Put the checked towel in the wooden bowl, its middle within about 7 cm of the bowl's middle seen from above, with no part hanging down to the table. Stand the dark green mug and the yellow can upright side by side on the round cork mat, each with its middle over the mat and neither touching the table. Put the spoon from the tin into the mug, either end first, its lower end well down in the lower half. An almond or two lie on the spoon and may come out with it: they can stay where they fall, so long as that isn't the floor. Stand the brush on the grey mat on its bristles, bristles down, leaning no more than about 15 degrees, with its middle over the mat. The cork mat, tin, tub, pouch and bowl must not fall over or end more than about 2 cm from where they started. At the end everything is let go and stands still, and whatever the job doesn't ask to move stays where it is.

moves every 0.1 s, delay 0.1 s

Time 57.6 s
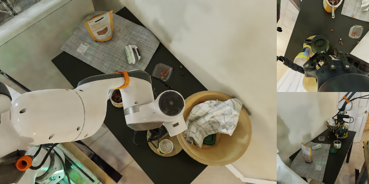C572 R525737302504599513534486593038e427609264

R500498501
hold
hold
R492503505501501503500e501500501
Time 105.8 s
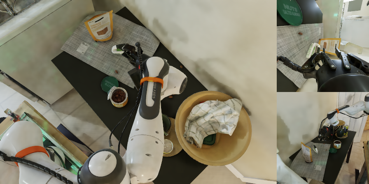C572 R478740378428534560474406522048e479669240

R500502501
R501502501
R501502501
R501502501
R501502501
R501502501
R501502501
R501501501
R501501502
R502501501
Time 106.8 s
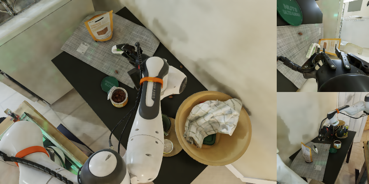C572 R477741378427534560474406522048e479669240

R502500501
R502500501
R502500501
hold
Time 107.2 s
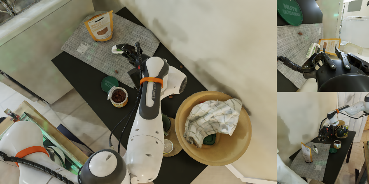C572 R478741378428534560474406522048e479669240

hold
hold
hold
hold
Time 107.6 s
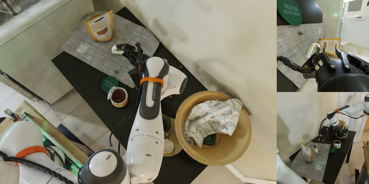C572 R478741379428534560474406522048e479669240

done
